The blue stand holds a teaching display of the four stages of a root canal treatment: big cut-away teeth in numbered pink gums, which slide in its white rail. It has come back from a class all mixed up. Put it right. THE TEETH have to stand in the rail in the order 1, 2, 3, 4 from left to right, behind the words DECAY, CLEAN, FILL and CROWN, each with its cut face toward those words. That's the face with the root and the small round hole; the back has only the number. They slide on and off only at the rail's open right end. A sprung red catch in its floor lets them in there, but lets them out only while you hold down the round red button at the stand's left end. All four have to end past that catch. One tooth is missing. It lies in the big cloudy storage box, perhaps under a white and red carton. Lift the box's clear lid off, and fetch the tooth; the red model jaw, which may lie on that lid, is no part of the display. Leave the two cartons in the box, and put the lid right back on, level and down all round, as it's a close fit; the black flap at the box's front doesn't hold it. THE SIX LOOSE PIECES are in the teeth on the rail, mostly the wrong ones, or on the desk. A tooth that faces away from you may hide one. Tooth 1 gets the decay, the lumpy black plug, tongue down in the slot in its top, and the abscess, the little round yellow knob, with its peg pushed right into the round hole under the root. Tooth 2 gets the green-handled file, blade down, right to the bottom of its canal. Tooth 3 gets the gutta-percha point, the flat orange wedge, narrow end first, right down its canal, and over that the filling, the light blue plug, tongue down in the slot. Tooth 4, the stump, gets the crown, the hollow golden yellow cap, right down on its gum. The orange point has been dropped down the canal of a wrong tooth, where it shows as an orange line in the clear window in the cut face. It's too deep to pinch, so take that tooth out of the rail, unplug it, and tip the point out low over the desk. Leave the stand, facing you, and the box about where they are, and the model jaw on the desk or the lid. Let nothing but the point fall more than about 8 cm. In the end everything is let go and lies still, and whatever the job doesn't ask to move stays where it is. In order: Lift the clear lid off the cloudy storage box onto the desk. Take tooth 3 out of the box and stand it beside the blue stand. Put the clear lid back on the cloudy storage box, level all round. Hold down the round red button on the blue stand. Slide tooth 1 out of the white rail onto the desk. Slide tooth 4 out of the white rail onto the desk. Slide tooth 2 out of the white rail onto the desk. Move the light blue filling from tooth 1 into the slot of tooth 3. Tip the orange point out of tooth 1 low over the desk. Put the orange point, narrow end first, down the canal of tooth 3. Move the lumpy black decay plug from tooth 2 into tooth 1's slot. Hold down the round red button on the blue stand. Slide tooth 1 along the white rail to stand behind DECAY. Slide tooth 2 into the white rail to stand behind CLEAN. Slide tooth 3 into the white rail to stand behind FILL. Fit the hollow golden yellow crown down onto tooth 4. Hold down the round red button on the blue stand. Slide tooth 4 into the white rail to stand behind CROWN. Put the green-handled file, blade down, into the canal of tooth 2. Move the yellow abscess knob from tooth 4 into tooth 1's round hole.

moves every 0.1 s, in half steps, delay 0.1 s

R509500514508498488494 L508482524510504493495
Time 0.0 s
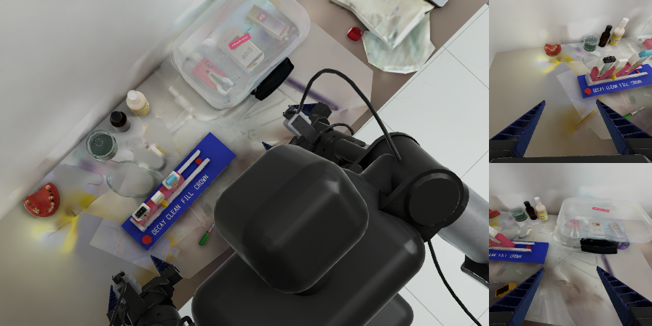C579 R516833336436559550560498580104e609769262 L436837255453562563580499560104e507770163

R519500526515496478495 L514464546521506484495
R512496525513498483500 L512464543519506488500
R511496524515498484494 L512466543517506491495
R514498526515498481494 L518464555519506485495
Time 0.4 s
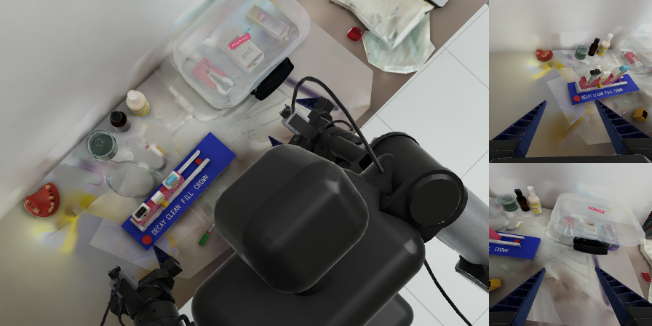C579 R520834341444562555557481580097e607771262 L439831264462557573581483556097e501771161

R514498524513498483500 L519462556519508485500
R512496525515496481495e498512514 L521466557516508485494
R514500524515496481495e501512520 L522468561516508485495
R511498524515496481500 L522464564516508485500
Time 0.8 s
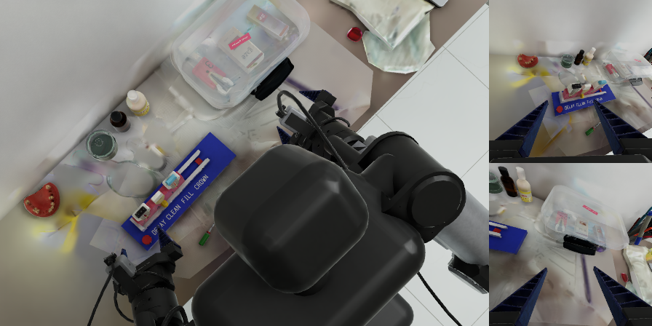C579 R523833346452563561551464578090e605774262 L443824276472551582581467548090e494775162

R508502512508498488500 L513480536510504493500
R506500514508498488495 L516480539510504493494
R514500521512498481495 L523478554511506485494
R515500525515498481500e498512520 L525472564514508485500
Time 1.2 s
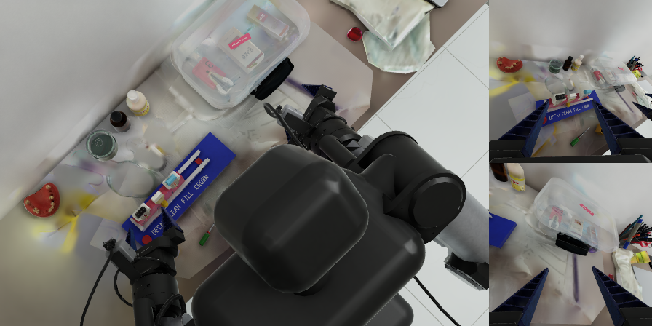C579 R527833351460563566544450575085e604776265 L448818288481545587579455541085e489781167

R508502512507498490500e508504524 L514484538508506491500
R508504512507496487494 L516488539507506490495
R514500521513496483494 L523484554508508486495
R516500523515498481500 L528478567511508485500
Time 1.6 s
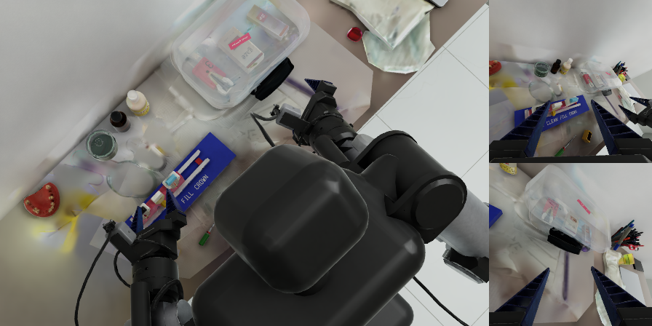C579 R529833355465562571536439571080e604777267 L452814298489541590577446534080e485786173

R508502512507500490500 L516488539507504493500
R506502514508498488495e502506521 L518490539505506491495
R514502521512496481495e504508525 L525490556507508487495e465524541
R514502524513496480500 L529484568508510486500e458526551
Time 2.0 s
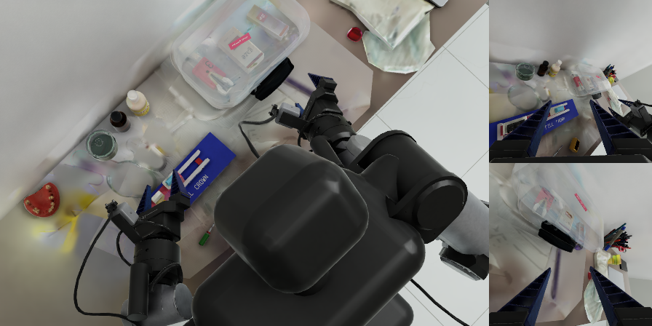C579 R532833358470560574529432567075e603779268 L456812306495538593574439529076e482791180

R508502512508498488500 L517492540504506493500
R508502512508498488494 L517494540504506490495
R514500521513498483494 L525496556504508487495
R516502523513498480500e499508521 L529492568505510486500
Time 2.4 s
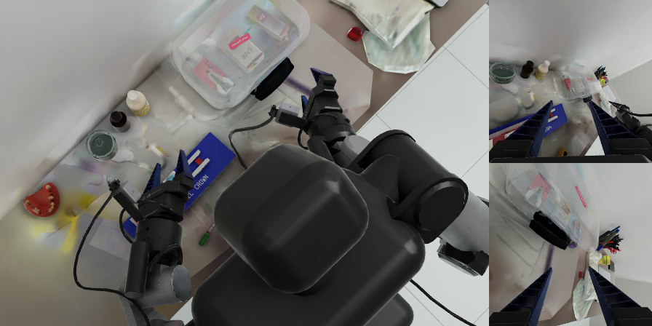C579 R534833362476557579519423561070e602780271 L460810317503535594571433523071e475795189

R508504512508498488500e505504524 L520496540503508491500e461506530
R508500515508498488495 L517502540501508490500e453504530
R514502521512496481495 L522504556502510489500
R517500526515496478500 L529500568502512486500
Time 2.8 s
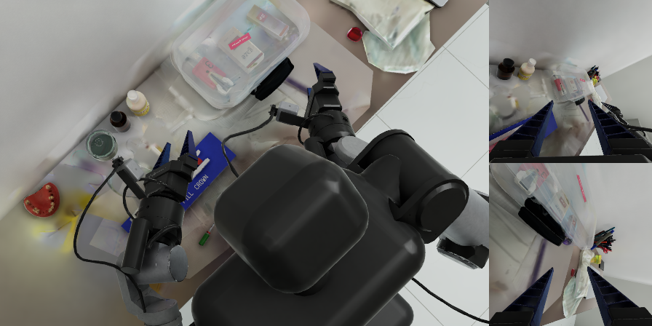C579 R537833366481553583509417555065e602781273 L465810327512532594566427517071e468797198

R509502514508498488500 L517502540501506493500
R509502514508498488495 L514506541500508492500e459496536
R514500521513498483495 L522512556498512487500e444492552
R514502524513496480500 L522514567500514489500
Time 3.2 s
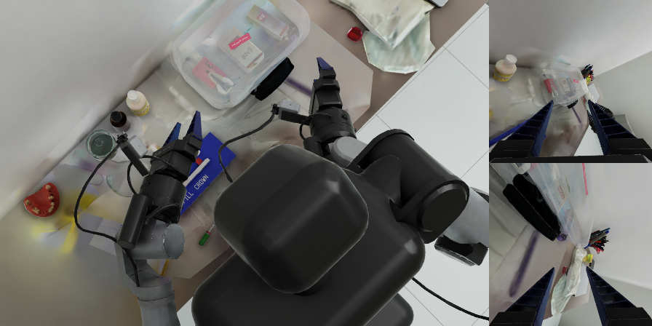C579 R540833370485547587498412548061e601783275 L469810338521530593561421512071e462797208

R508504512508498488500e501504517 L514510541500508492500
R509502514508498488494 L510518539497508492500
R511500521512496484494 L515526555497514486500
R515500525513496480500 L512530566497516486500e443468579
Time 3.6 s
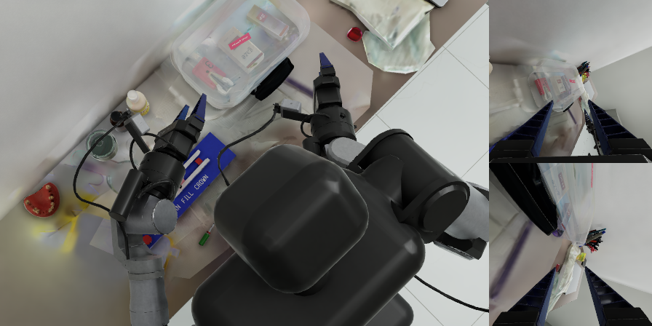C579 R542833374488542590488409541056e601783278 L473814348532528590554416507071e454794220

R514502526515494481495 L492544553494518483500e446460578
R512500528515492481495 L475558539491522483500
R508504518508494488500 L474548525492512488500
R505502518507490493495 L485522513495504493500
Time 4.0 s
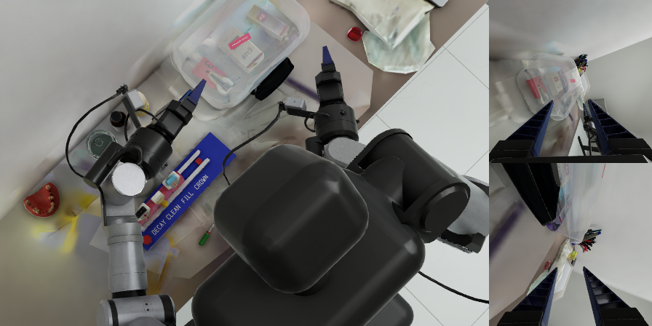C579 R545833378489535593475408532051e601783281 L471822357546527584546411504071e448788234

R501500523511484491495 L496508504
R501502523508482494500 L496500504
R494506519503480497500 Le486492501
R491504516500476503500 Le484492499
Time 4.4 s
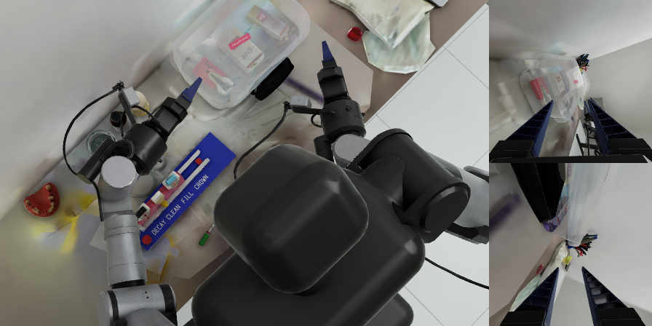C579 R543833383475531592469408523046e606780287 L470823357547527584544410504071e448787237

R488506510499474507500 L499504499
R483506506495472512500
R477508504491470513500
R479506505491470513500
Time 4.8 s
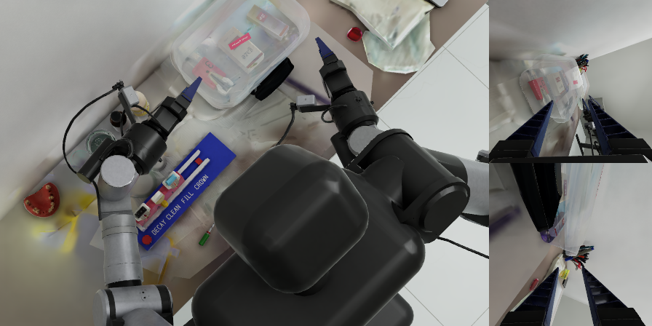C579 R539834384456531584474406521046e611775293 L470823357547528584545411504071e446786237

R483506503492474512500
R489506503495480509500
R494504503497490503500 Le484492499
R493504502497492503500 Le484492499
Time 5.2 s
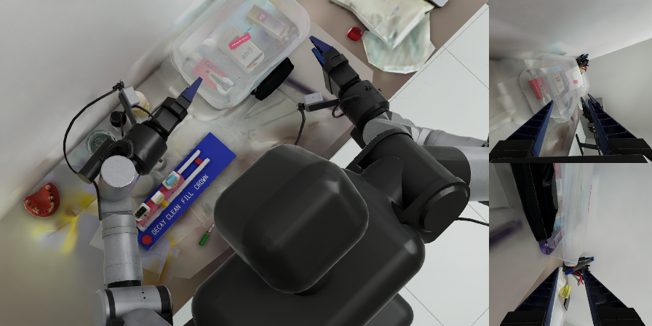C579 R536835385443531576477405521046e614770300 L470823357547527584544410504071e446786237

R489504500496488507500
R490504502497486506500
R490504502496488504500
R490502502496490504500
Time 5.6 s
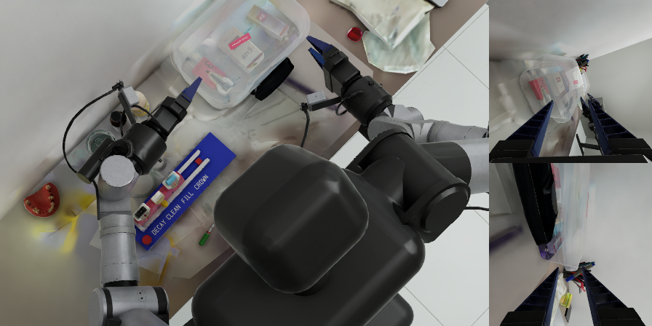C579 R534835385434530569481405523046e615767306 L470823357547528584545411504071e445785237

R493502502500492503500
R496502502
hold
hold
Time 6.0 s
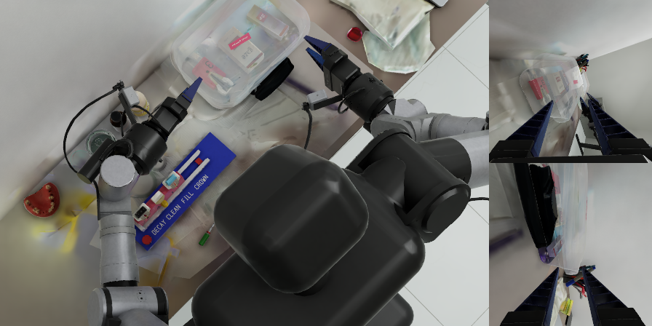C579 R533835385432529568481404522046e614766309 L470823357547528584545411504071e445785237

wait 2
R486506512497498500500
R473512524
R475508521500500500495
R485506510500500500495
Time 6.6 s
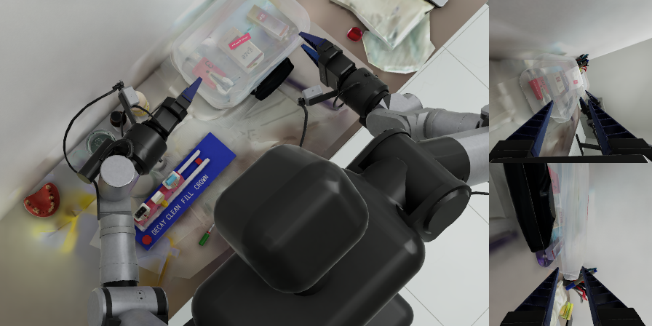C579 R529837389432529567481404522044e612768310 L470823357547528584545411504071e444785237

R496504504499500501460
R499502501500500500460
R500500500500500500471
R500500500500500500471
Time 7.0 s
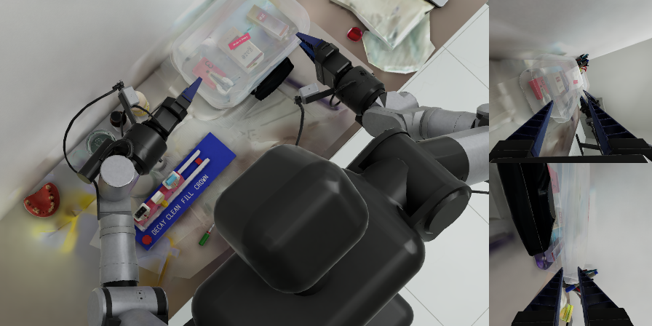C579 R529837389432529567481404522029e612769311 L470823357547528584545411504071e444785237

R500500500500500500471
R500490500496500496490
R499480501491500492490
R503470506488502489490
R497468500487500488490
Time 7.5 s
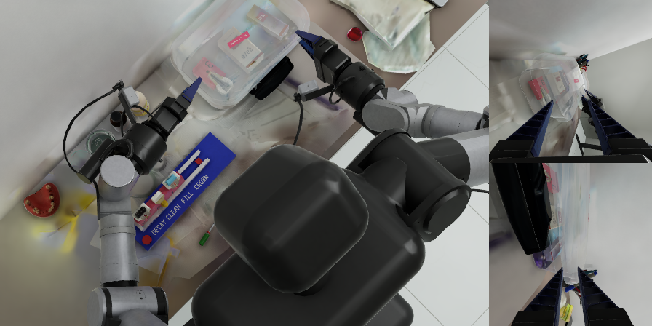C579 R528834390434537566475407527029e614764312 L470823357547528584545411504071e444785237

R490456502484500488490e518414571
R493464499487498488490e507410583 Le490494499
R487458502485496484490 Le489492500
R485454502478498480490
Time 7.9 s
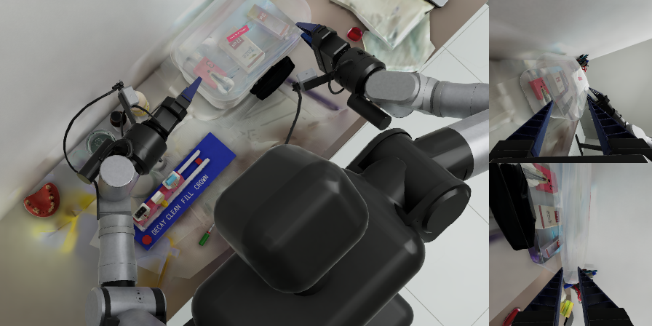C579 R528827391439551561466414538029e615749323 L470823357547528584545411504071e444785237

R485464502488498486490
R485468502491498489490
R490472505485500486490
R485466508491498489490
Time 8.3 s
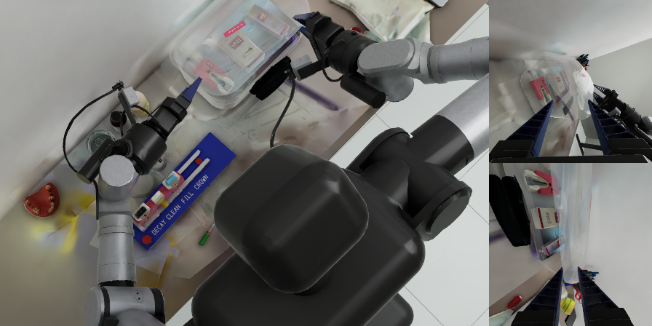C579 R526820393445564554457423547029e610732336 L470823357548528584545411504071e443784237

R490484502496498496490 L505504510
R494496500 L508506515
L512504517
L508504512
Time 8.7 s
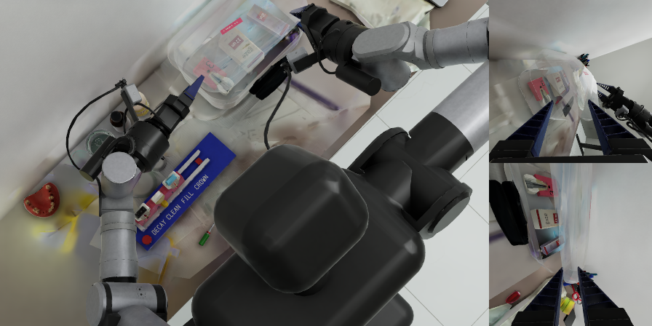C579 R525818393446566553455425548029e607726339 L472824360548528584545411504071e445784240

L506504511
L505502510
L505500510e495492512
L505502510501500499492e495490512
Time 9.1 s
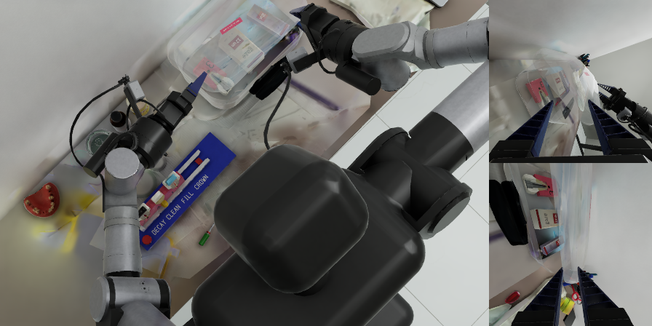C579 R525818393446566553455425548029e607726339 L473824362547527584544410504071e446784242

L503508508500500500492
L502506504
L503500503500500500460
L501500501500500500460
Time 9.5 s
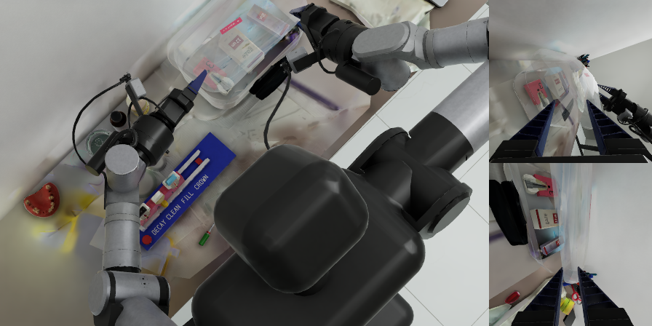C579 R525818393446566552455425548029e607726339 L473825363547527584544410504049e446783243

L501500501500500500460
L501500501500500500460
L501500501500500500460
L500500500500500500460
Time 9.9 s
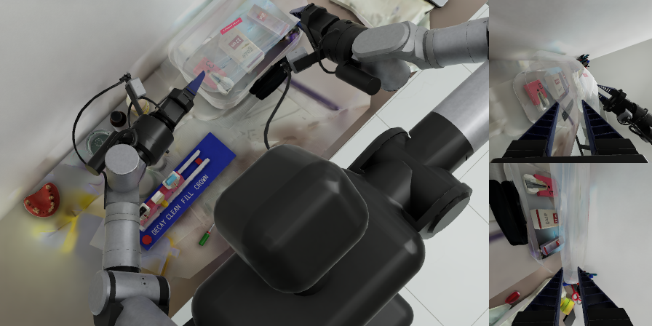C579 R525818393446566553455425548029e606724339 L473825363547527584544410504046e445782243

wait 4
R500476500 L501476499
R500452500 L501452499
R497464500 L501466499
R500490497 L503494497
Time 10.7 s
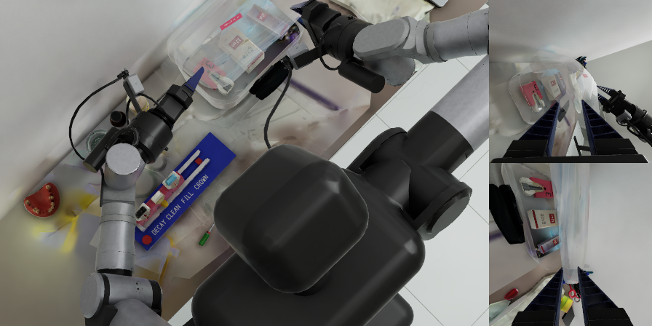C579 R524811393446566553456425548029e605718340 L473818363547526584543410504045e442781242

R503502497 L504504496
L503504497
L503504497
L501504499
L501504499
L501504499
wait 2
R514478485 L514480485
R526456472 L526458472
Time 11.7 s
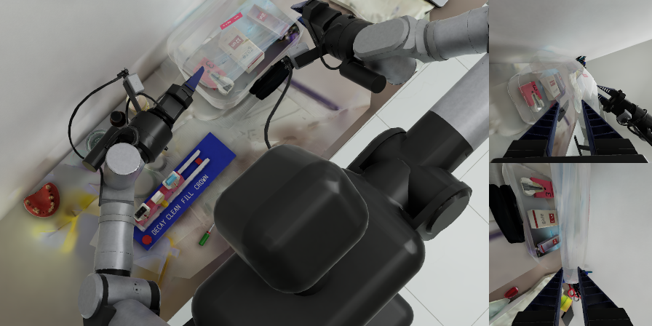C579 R526810392446566553456425549029e602713341 L474817362547527584544410504045e440781240

R538472456503500500490 L538474459501504501490
R550496446 L548496452503506503490
R553508443500504500490 L550508449
R533502465 L533504468
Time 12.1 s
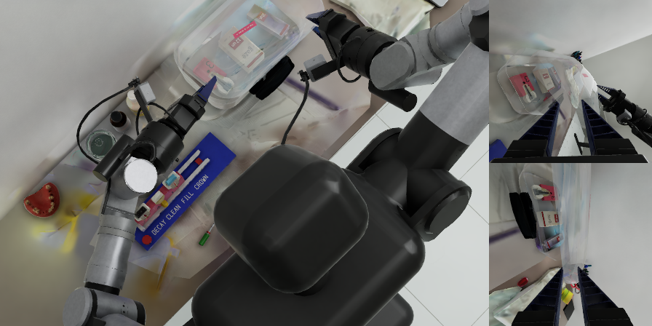C579 R535807383446564554456424548029e594700341 L482814354548526584545411502044e435779233

R534504463501504501490 L531504466501502501490
R542502455 L539502457
R549506444500504503490 L548508449499504501490
R533504462 L531504466e494500483
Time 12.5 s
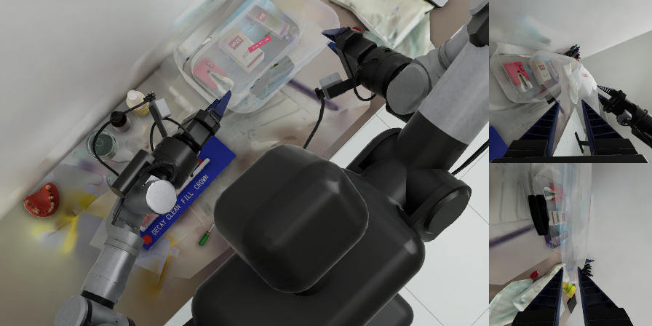C579 R543807374446563556458422547029e595701341 L490814346549526583546411500045e432779228

R533506462 L531504466501504501490e510520471
R542502455501502501490 L542506457
R550506446501504501490 L550506449500502500490
R534504463 L533504465
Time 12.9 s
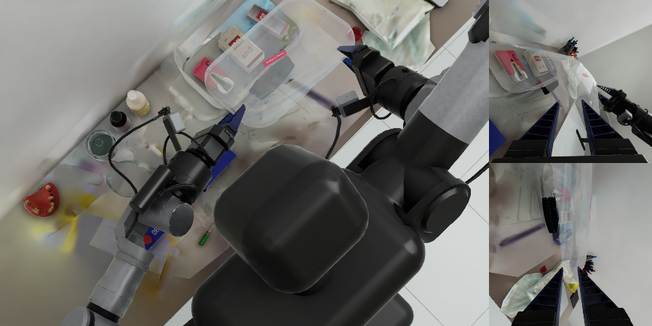C579 R551808365447562558459421546029e598703340 L498814338550525583548412498044e435782222

R533504462500504503490 L531504466499502499490
R542502455502504504490 L541502459501504501490
R550506446 L549506450
R533502465500504503490 L531504466
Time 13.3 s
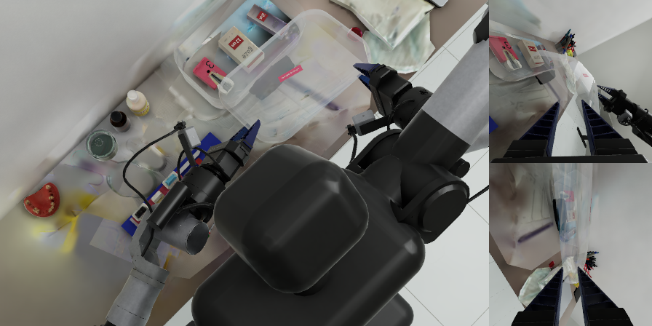C579 R559809357447561559461421547029e603708338 L505815330551525582549413496044e441788214

R533504465 L533506465499502499490
R541502456 L541506459
R550506449501504501490 L550510449499504499490
R531504466 L530506468
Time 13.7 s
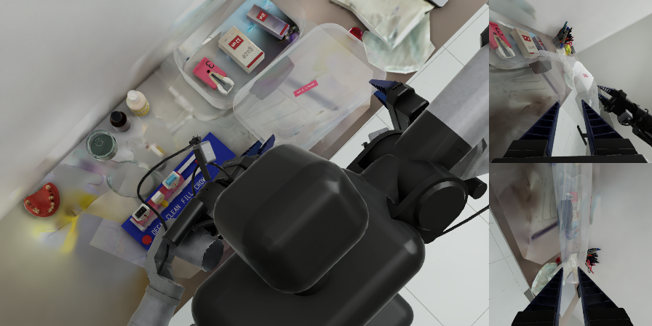C579 R567810348447560560463420547029e608712335 L513816323552525582550414494044e447791206

R529512472497502497490 L531518469494502495490
R537520466494500495490 L541528462491500492490
R536520468494502495490 L540528463491500492490
R515534487488502492490 L521544481487500488490
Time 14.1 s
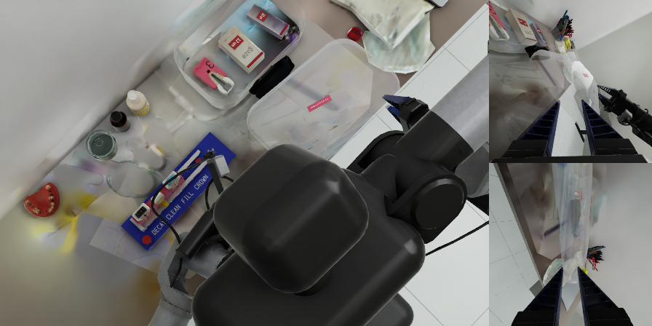C579 R574814341450563559460423549029e611715333 L519820316553526580547412497044e451792203

R503550500484500488490 L508564494482500484490
R489552512484500488490 L497570503482500484490
R482554516484500488490 L492570509481500485490
R482536516488500492490 L492550509487500491490e461482554
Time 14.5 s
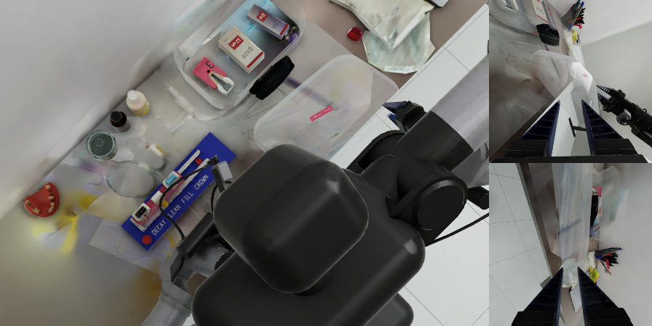C579 R574826343458576549452435560029e610716334 L520835316557530577536407509044e445789212

R482526516 L490538510494500495490
R482530516497500497490 L488540510496500496490
R485520510 L493528507496500499516e477478555
R492504506 L504512504497500500516e502500513
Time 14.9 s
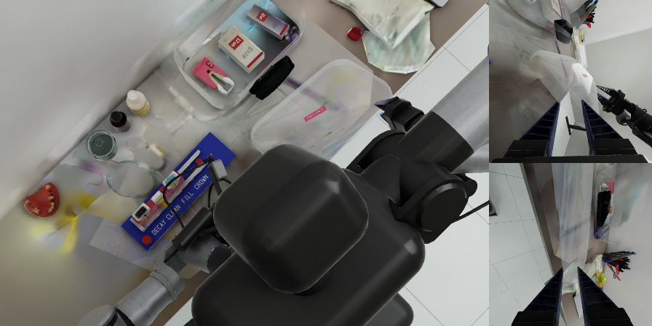C579 R572831345460578548451438561029e610717334 L518840318557530576534407511045e437785221

L489498479497500500513
L466480463
R508522491510500512490 L472484474
R516542480522500520490 L496488496
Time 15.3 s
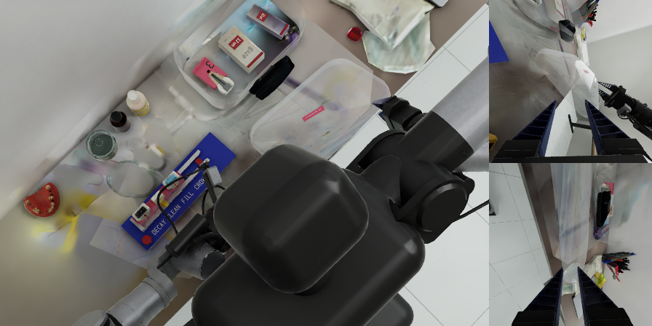C579 R570832345455574550453433558029e613723330 L515840312558532575536408512058e435783219

R534560472525504520490 L500492506
R532562478526502522490 L497492509
R529564481526502519490 L497492506
R522560488525502517490 L497494506
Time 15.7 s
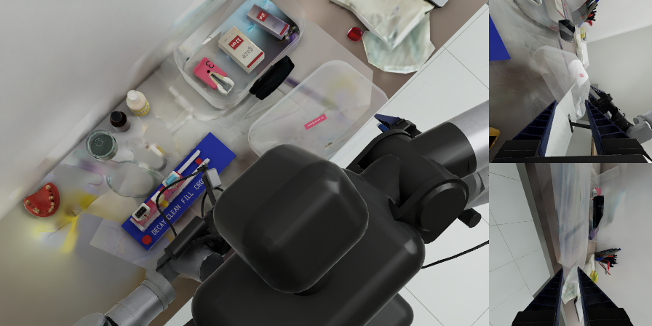C579 R574844340445555563467417544029e621743315 L515840312558532575536407512058e434783218

R514540494517500511490 L499496504
R513532498514500508490
R508530500515500511490
R506530497512500508490
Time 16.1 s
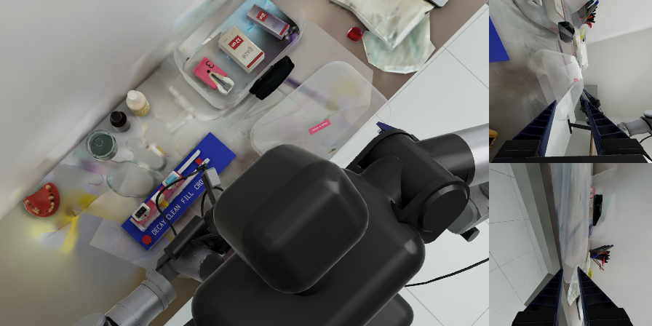C579 R576852338440541569476409533029e619760303 L515839313557531576535407512058e434783218

R507524498510500507490
R504518498509500505490
R504514498507498504490
R501510499504498504490
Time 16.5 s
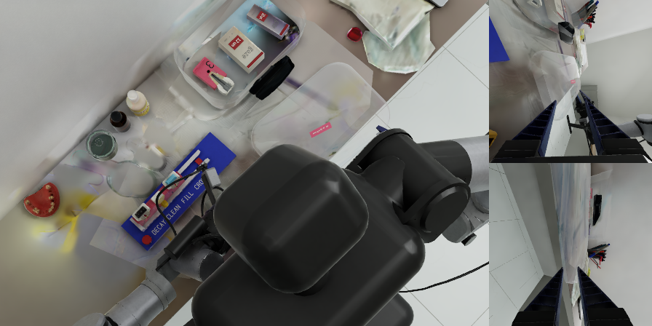C579 R577855338439535571480406528029e615768299 L515839313557531576535407512058e434783218

R501510499506500503490
R500510500504500504490
R500510500504500504490
R501510501
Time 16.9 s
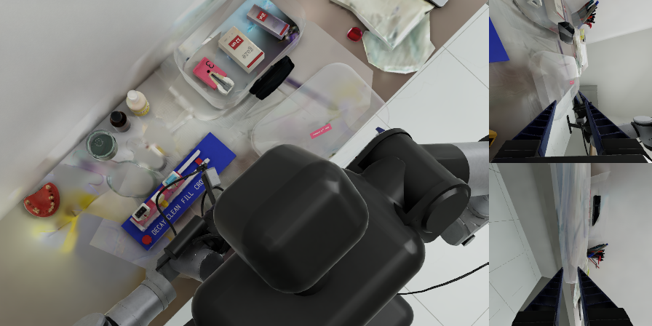C579 R577857338438531572482405525029e612773296 L515839313557531576535407512058e434783218

R500506500501500501518
R500500500501500501518
R499500499501500501515
hold
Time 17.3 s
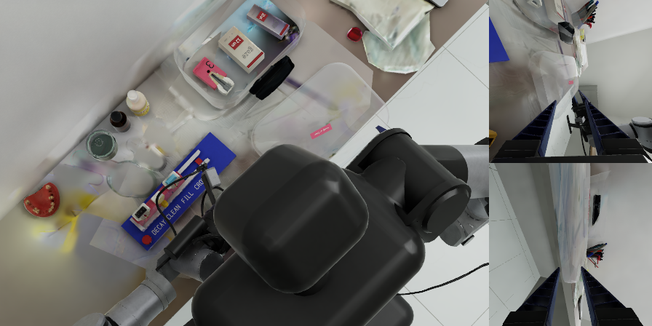C579 R577858338438529573483404524045e611775295 L515839313557531576535407512058e434783218

hold
hold
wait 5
R512488487 L497474500497502500500
R512488487 L497470500
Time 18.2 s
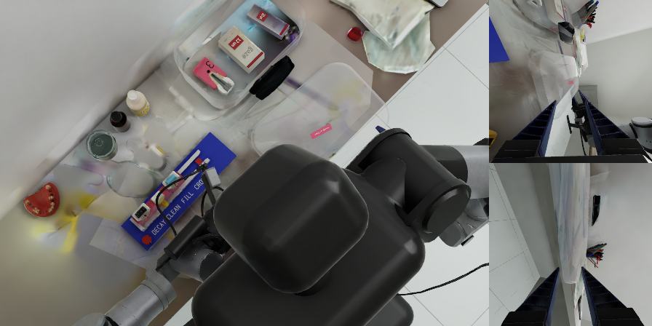C579 R577857338437528573484404524045e611775294 L515838313558533574536408513058e437784215

R522486477 L490452502496500502500e555536423
R520484478 L492452500493502505500e551530439
R516462482 L476450508490500505500
R504436496 L469464504483506509500
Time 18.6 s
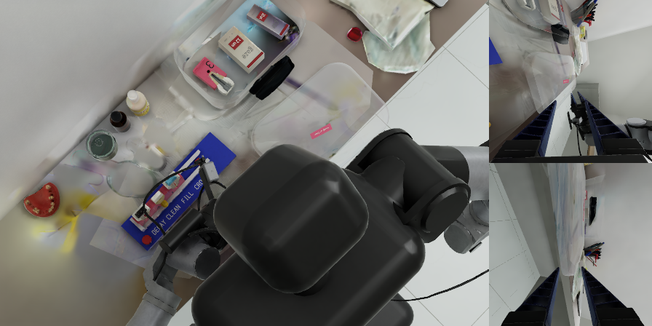C579 R580853334437529572483404523045e614770294 L513830312559539571538409518058e442788206

R503426500 L463464504482508511500
R501456499 L475476507492504509500
R493464502492502503500 L465476506489504509500
R483452506486502503500 L446474502479506511500
